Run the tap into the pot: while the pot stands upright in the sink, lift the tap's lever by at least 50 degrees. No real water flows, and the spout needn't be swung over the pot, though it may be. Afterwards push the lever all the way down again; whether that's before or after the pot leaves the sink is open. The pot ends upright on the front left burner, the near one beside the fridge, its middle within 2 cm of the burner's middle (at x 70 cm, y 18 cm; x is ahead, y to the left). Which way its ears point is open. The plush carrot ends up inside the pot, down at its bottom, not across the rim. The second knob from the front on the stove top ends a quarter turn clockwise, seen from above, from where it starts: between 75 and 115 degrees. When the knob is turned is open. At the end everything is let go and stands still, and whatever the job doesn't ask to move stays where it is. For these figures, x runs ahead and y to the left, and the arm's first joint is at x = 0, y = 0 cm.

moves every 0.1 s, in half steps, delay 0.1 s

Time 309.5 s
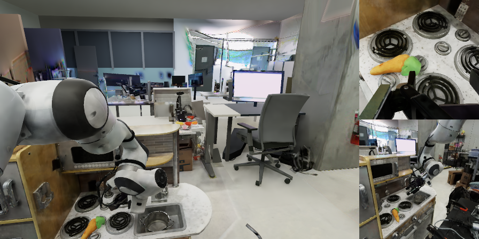C516 R422648424432564535538489592071e439517326

R433544465508416452500e463522509
R443542470511416452500e463522509
R454540475514414452500e463522509
R463538481516414452500e463522506
R472534489518416453500e463522506
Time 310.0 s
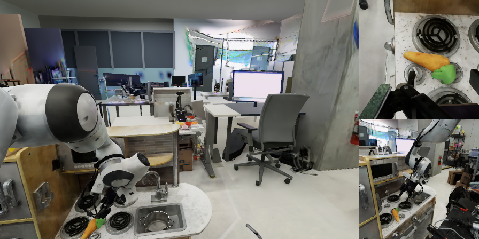C516 R409653415438578505485482597071e434519327

R476530499519418455500e463522506
R482524507519420457500e465522505
R486520517521422459500e466522506
R490516524524424462500e468522505
R492512531524428464500e469520503
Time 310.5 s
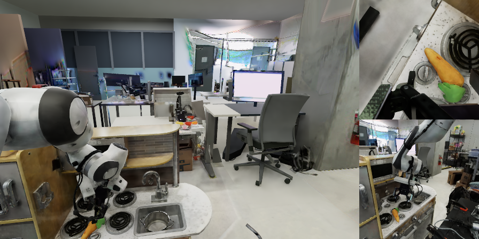C516 R402656409464592484431485570071e428520327

R491508535522432466500e470520505
R492504540522438469500e472520503
R491502544519444471500e475520503
R492500545520450474500e476520505
R493500547518456479500e479518504
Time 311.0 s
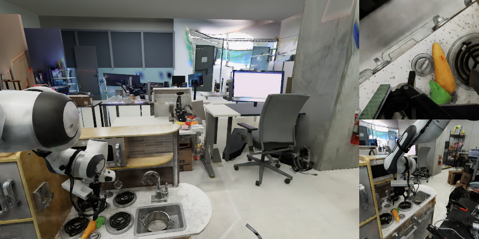C516 R400656411486598483408494537071e424521327

R493500544517464480500e480518503
R495500542515472484500e483516503
R495500540514480489500e487514504
R498500537511486491500e490514504
R499500535511492494500
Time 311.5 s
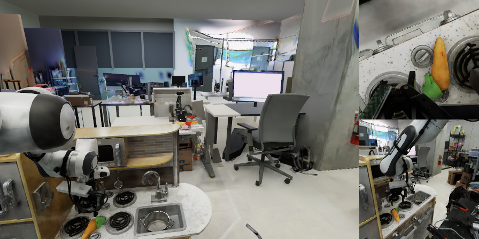C516 R399656412495599485403499523071e422522327

R499500533510494496500
R499500533510496496500
R498500531510496496500
R497500525507496496500
R497502517504498496500
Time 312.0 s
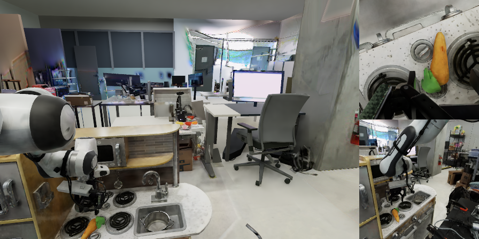C516 R399656415497599488402499520071e422523327

R497502509
R499502504
hold
R506498500
R504498499
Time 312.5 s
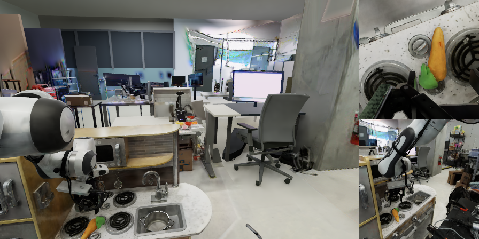C516 R399656417498599489402500519071e421524327

R504498499
hold
hold
hold
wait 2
R499526501494500503476
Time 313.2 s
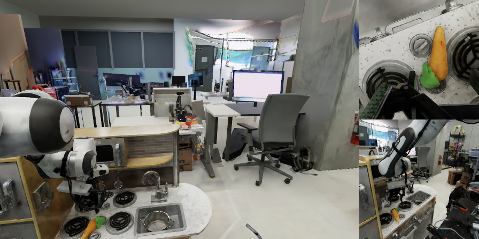C516 R399656417498599490402500519071e421525327

R497554506489500503476
R494580509483500503479
R494592511482500504489
R495578514486500506500
R495564517490502507500
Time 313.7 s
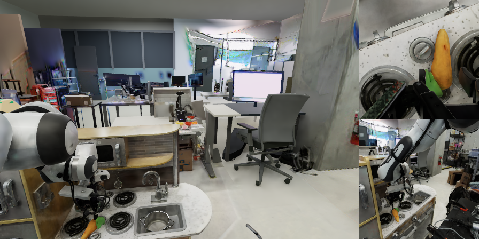C516 R399665417499599484402503519046e421533330

R493550516492502509500
R493542513492500509500
R493536510493500507500
R492528509494500509500
R492526506494500509500
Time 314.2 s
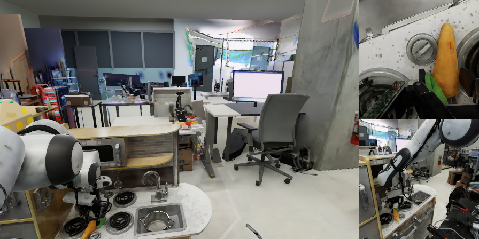C516 R399675418500598481402503519047e421545332

R493522504494500509500
R493516501494500509500
R494516500494500509500
R494516500494500509500
R494516497494500509500
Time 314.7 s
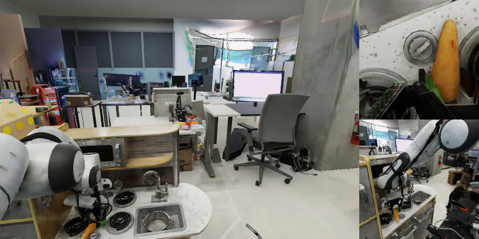C516 R399679419500598481402503519047e420550332

R494518497494500509500
R494512497494500509500
R494508497494500509500
R494504497497500509500
R494504497497500509500
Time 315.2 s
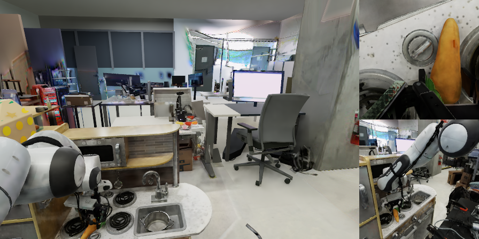C516 R399681419500598481402504519047e421552332

R496504496497500509500
R496504496497500509500
R496504496496500507500
R497504497496500507500
R497504497
R497502497
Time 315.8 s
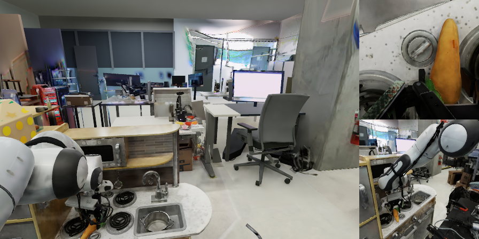C516 R398681419496598480402500519047e422553332

R497502497
R497502497
R497502497
hold
hold
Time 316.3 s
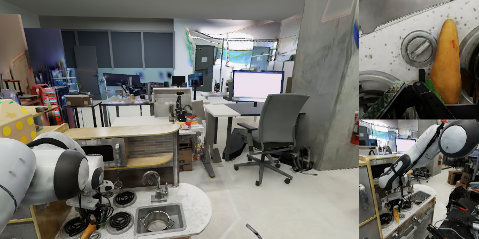C516 R398681419496598479402500519047e422554332

hold
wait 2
R499502499501500499460
R499502499501500499460
R501502499500500497460
R508506497500500497466
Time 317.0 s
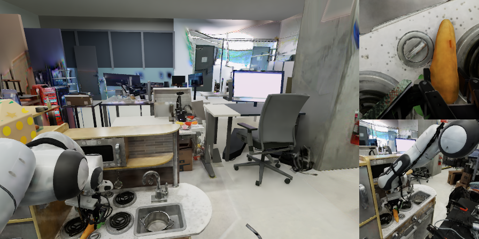C516 R397680419495598479402499519032e422554332

R513506496500500497471
R513506496500500497471
R513506496500500497471
R513506496
R513506496
R513506496
R513506496
R513488496
R513470496
R513452496
R513434496
R514412494506500497490
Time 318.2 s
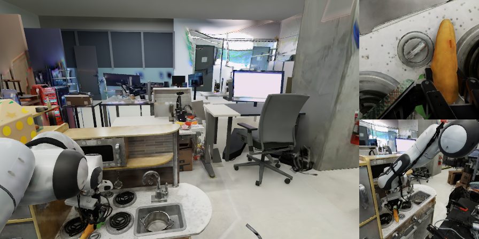C516 R397680419495598479402499519029e422552332

R515394493511500497490
R524380487521500496490
R532372476530500493490
R528394469523500494490
R519418463514500494490
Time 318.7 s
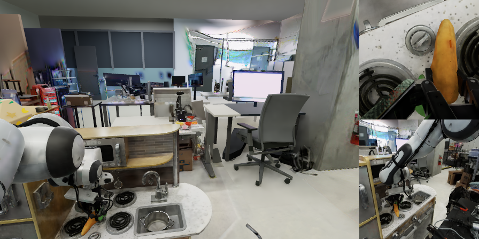C516 R400669421496599488402499520029e422539331

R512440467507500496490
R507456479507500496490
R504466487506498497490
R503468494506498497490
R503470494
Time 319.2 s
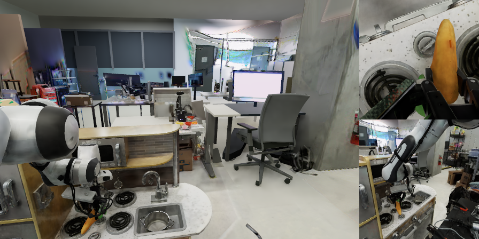C516 R402663418498600492402499519029e422527328

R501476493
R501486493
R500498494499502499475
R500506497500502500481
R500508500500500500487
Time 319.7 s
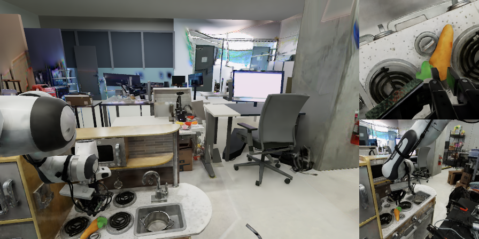C516 R402659416499600493402500519008e422523327

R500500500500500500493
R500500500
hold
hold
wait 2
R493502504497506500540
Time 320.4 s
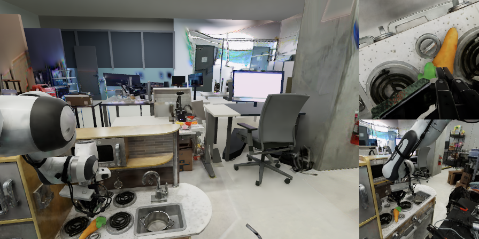C516 R402660416499600493402500519001e422523327

R489506506496512501540
R486510509493516501540
R482512510492516503540
R479516513489518503540
R476522516487518504540
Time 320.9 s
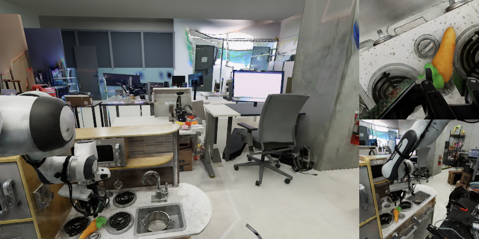C516 R401659416499600492404501527039e422524327

R478524514489514506533
R480524514492510506525
R483520512492506506516
R486518509493504504507
R486514509494504506500
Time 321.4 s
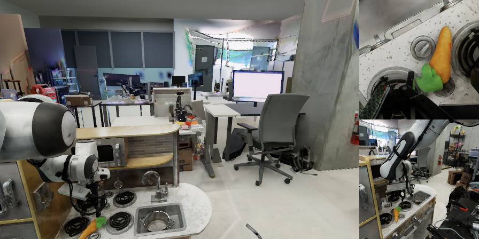C516 R400661417498599489405501532073e421527328

R487512507494504506500
R487510510496502504500
R492504514
R493498516
R496494513
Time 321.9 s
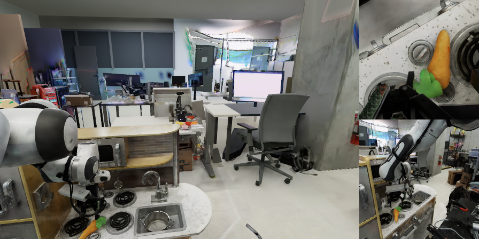C516 R399663417496599486406501534073e421530329

R499492507
R501494501
hold
R501500496
R501500496
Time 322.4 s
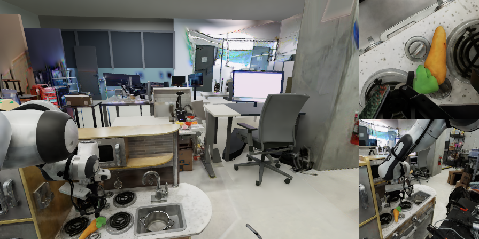C516 R398662418495599487406500534073e421531329

R501500496
R501500496
R501500496
R501500496
R501500496
R501500496
R503498497
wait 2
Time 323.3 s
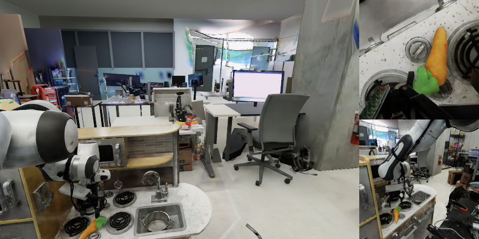C516 R398663418496599486406500533073e421531329

hold
R507518504500496508480
R511538508500492520480
R514554514500492525484
R513564518500492525493
R507556527503496520500
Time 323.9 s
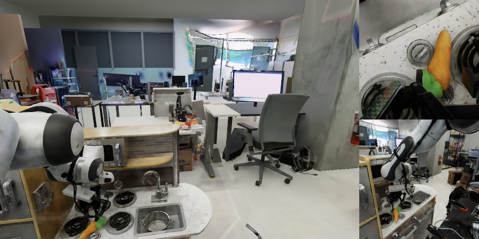C516 R401667416488598483405493529053e424533331

R496550530506498514500
R486542531507500510500
R482530530507500507500
R483530528506500506500
R486528528506502506500
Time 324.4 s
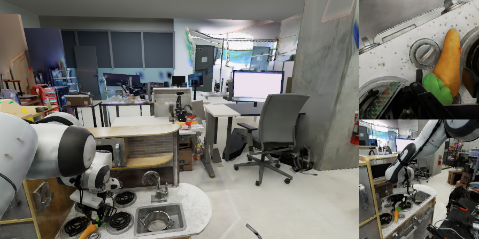C516 R402673416483597483405489528053e428538332

R490530527506502503500
R490530527506502503500
R492532526506502503500
R490532527506502503500
R492526526506502503500
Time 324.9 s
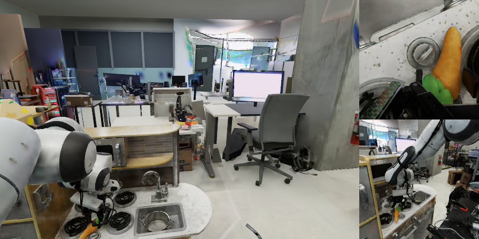C516 R401676417483597483405488528053e428542333

R492522526506502503500
R493516524506502503500
R492512523506502503500
R492512523
R493512521
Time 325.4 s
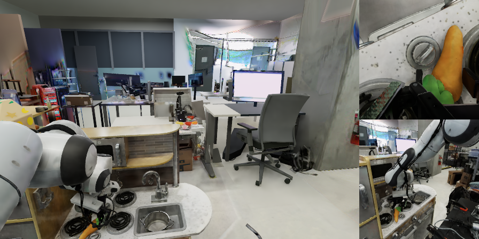C516 R401677418483597483405488528053e428544333

R495512520
R497510514
R500506508
R501502504
hold
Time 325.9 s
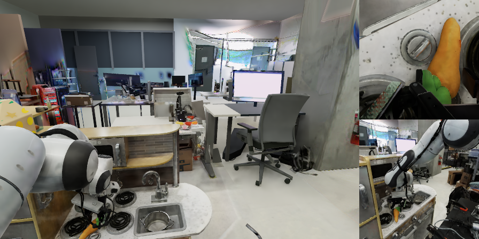C516 R400679420481597486405486528053e428547333

R501496499
R500496497
R501496496
R501498496
R501498496
R501498496
R501498496
R501498496
R501504496
R501510496
R500510497
R499514496
R497520497
R499518499
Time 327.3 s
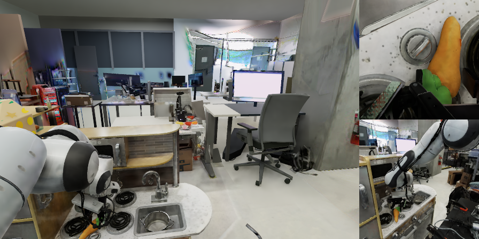C516 R400680420481597486405486528053e428547333

R499516501500500497460
R499512504501500499460
R497508506501500499460
R499508507501500499460
R499508507501500499464
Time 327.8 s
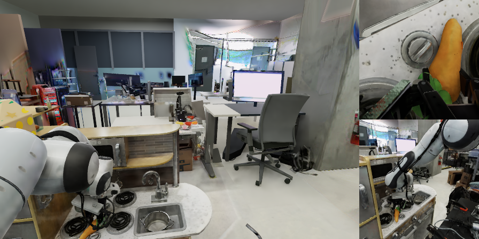C516 R400681419481597485405486528037e428548333

R499508507501500499464
R497506506501500499464
R499506504
R499504501
hold
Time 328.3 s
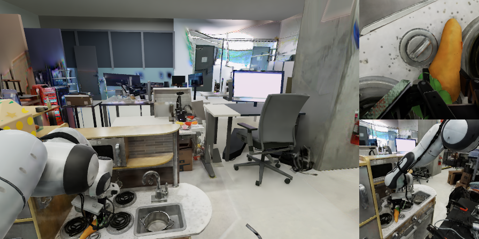C516 R399682420481597486405486527037e428549333

hold
hold
hold
hold
hold
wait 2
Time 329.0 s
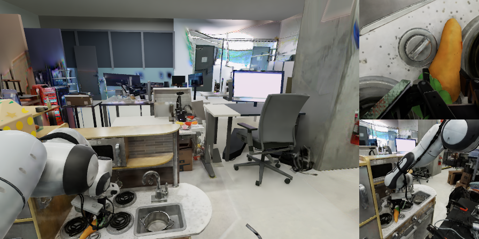C516 R399682420482597486405486528037e428549333

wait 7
R501494499
R501488499
R501478499
R501466499
R501456499
R501444496
R500448494
R498454490
R497462489
R497468486
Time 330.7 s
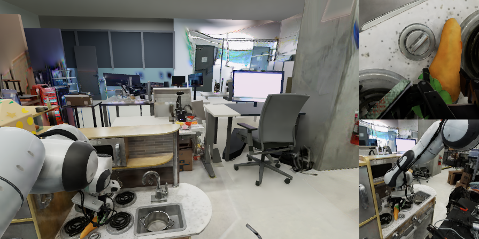C516 R400678422482598487405486528036e428547333

R497470486
R497470486
R497472489
R497478489
R498488490
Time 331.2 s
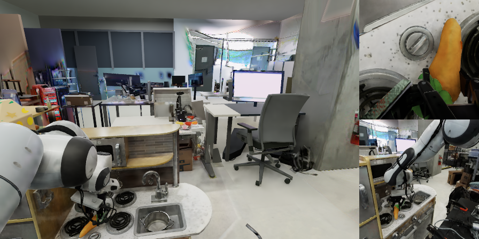C516 R400676421482598487405487528036e428544333

R497496492
R497504494
R497506500
R497504503
R497502506
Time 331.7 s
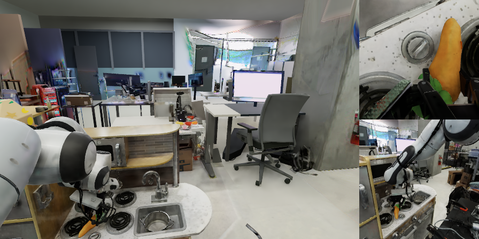C516 R400674420483597486405487528036e428541333

R497502506
R497502506
R497502506
R499502504
R499502504
R500504506
R508474500504498493490
R517444494508498483490
R527418487512496473490
R534394477517494466490
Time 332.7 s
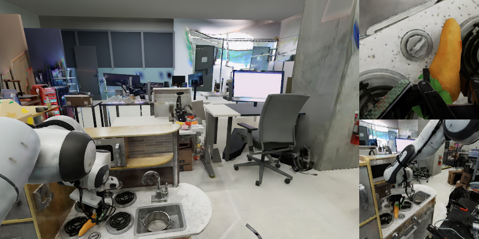C516 R400672421484598487405489527036e427540332

R527412473514494472490
R521440470511496480490
R519468471507498487490
R522490477506500491490
R521496484504500493490
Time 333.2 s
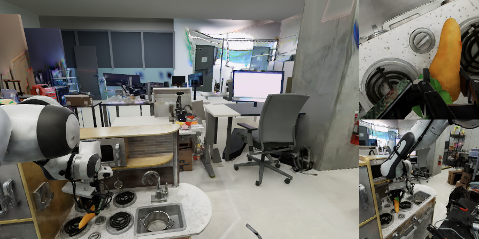C516 R401660419496599491403498525036e423527329

R517496488506498494490
R511494489504498496490
R504496484
R501500484
R500502489
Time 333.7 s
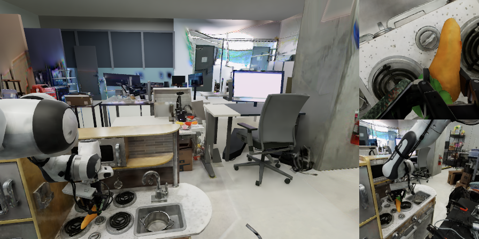C516 R404659419498600494403500525036e422525328

R501504496
R501504501
R501504504
R500502506
R499502504
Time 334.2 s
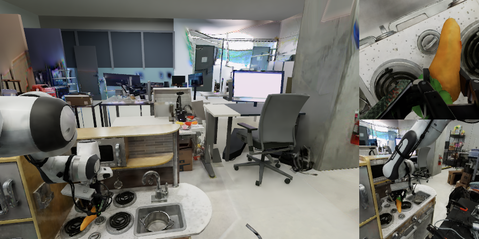C516 R404659417499600493403500525036e422524327

R499502504
R499502504
R499502504
R499502504
R499502504
R500504506500498500490e500506503
R507504507500492497490e503508503
R520506508501484496490e504508504
R533508510500472492490e509510506
R547512512500460489490e511512506
R561514515501448484490e514514508
R571516516498438482490e516516510
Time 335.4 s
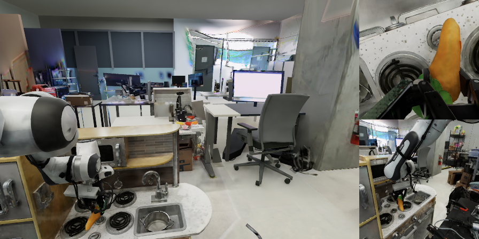C516 R410659419506600495401507509036e423524328

R581518520498428479490e518518510
R588518524495420476490e520520511
R595516529493412473490e520522511
R599514533490406470490e523524511
R604512534487400468490e524524512
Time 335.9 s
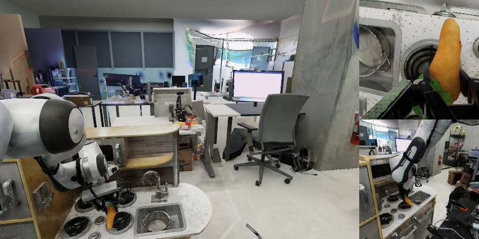C516 R425660421523597499408521466036e426525329

R606512537483396463490e526524511
R608510538477392461490e527526512
R608508541471388458490e528528511
R605506544467386457490e528528511
R604504545463384452490e530528510
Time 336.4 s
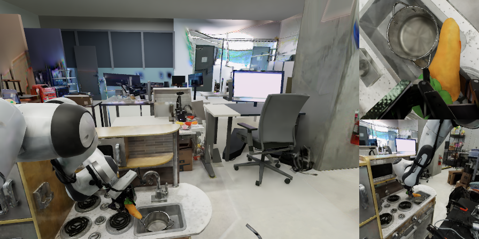C516 R446660427545589510457531415036e431528330

R602502547457384450490e530528510
R598500546454386447490e530528510
R592500546450388445490e531528508
R587500546447390443490e531528508
R581502543444394440490e533528507
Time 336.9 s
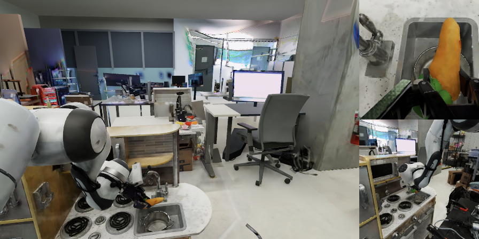C516 R466658434561574527533507406036e436530331

R574502542443396438490e533528507
R568504539441400437490e531528505
R561506535441406437490e531528505
R556508532443410436490e530526504
R548510531444416437490e530526504
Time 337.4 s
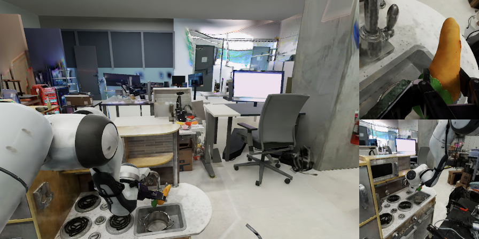C516 R482656441567558547575451455036e442533332

R544512526446420438490e527526504
R538514524447426440490e527526504
R534514519450432443490e525524503
R528516517453438445490e524522501
R526518514457446450490e521522501
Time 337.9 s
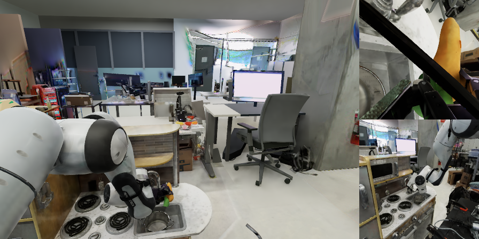C516 R490655445563549561556418508036e447536332

R523518511463452455490e520520503
R518518510467458462490e518520501
R513518507471466469490e516518501
R510518504477474475490e513516501
R504516504483482483490e510514501
